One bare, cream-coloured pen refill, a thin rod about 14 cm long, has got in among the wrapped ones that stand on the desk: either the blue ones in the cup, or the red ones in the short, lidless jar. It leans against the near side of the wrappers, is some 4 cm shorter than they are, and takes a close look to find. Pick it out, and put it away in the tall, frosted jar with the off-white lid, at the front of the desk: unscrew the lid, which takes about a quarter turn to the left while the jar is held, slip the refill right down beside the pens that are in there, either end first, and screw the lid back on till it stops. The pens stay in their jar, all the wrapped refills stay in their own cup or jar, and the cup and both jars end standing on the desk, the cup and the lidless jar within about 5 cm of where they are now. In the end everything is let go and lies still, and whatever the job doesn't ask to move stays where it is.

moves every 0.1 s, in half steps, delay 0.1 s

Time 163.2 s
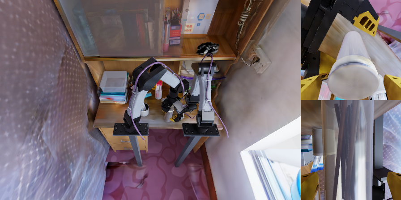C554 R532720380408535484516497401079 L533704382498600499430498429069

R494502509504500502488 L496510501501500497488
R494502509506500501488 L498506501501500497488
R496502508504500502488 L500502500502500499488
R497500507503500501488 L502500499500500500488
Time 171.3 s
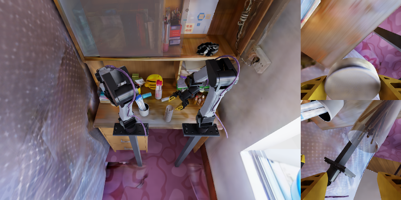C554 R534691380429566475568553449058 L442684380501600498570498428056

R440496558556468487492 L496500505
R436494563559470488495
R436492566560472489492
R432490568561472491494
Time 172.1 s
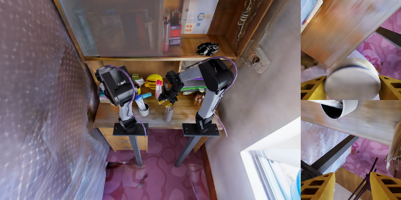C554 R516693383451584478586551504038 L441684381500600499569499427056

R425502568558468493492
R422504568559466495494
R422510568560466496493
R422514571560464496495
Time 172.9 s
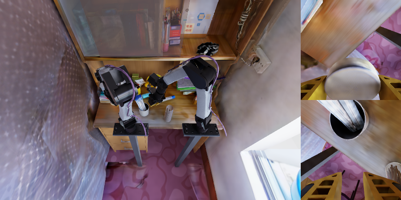C554 R501704388469595494580529552021 L441684381500600499569499427056

R427506567551474505500
R439494564542482509500
R441490560538486511495
R444488556535488510495
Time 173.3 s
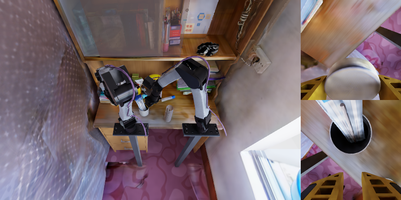C554 R497707391472596501574520565017 L441684381500600499569499427056

R441490553534488511500
R439490550531488511500
R442490550531490511500
R442488550531490511500
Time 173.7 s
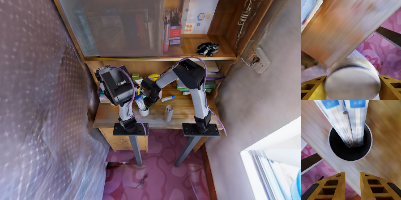C554 R495710393474596505570515570014 L441684381500600499569499427056

R443488547531490511500
R447484547528492513500
R450480545524496515500
R454478542523498516500
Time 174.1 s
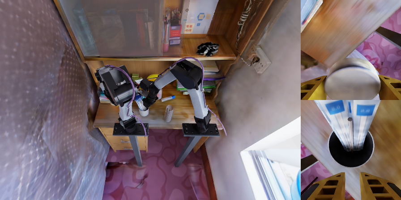C554 R493711393475597508567511574014 L441684381500600499569499427056

R455478541522500515500
R457478540522500515500
R457478540519500514500
R461480535519500514500
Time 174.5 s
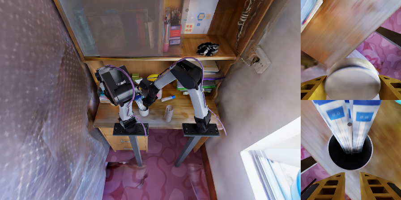C554 R492711395474596510566510574014 L441684381500600499569499427056

R468484528513500513500
R479490516508500509500
R488494508
R495498503
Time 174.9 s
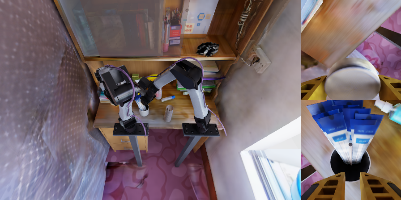C554 R488709398469594516566509575014 L441684381500600499569499427056

hold
hold
hold
hold
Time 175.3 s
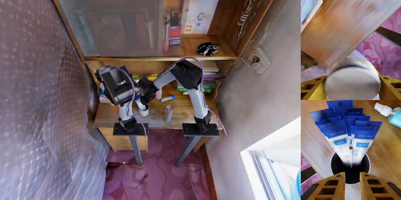C554 R487708399468593517566509575014 L441684381500600499569499427056

R492508503498494501500
R484516505499488506500
R482522509499488506500
R485522510498490504500
R487514509496492505500
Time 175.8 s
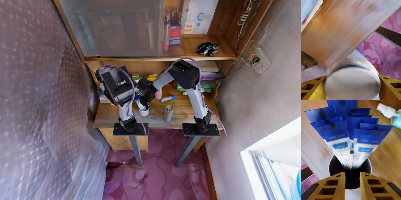C554 R486712399468593516562508578014 L441684381500600499569499427056

R485508510497496507500
R486506507497498507500
R487504506496498505500
R487506506496498505500
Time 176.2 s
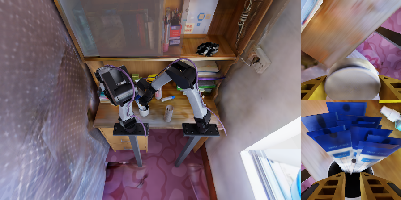C554 R484714400467593516560508579014 L441684381500600499569499427056

R488504508496500505500
R492506505
R493504504
R495502503
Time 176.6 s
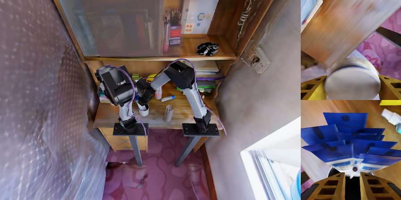C554 R483715401467593516560508579014 L441684381500600499569499427056

R497500502
hold
hold
hold
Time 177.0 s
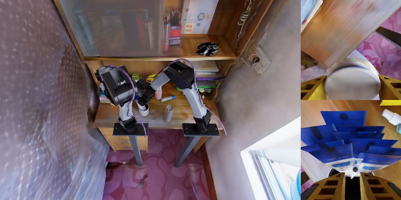C554 R482715401466593515560509580014 L441684381500600499569499427056

hold
hold
R498498504
R499498503
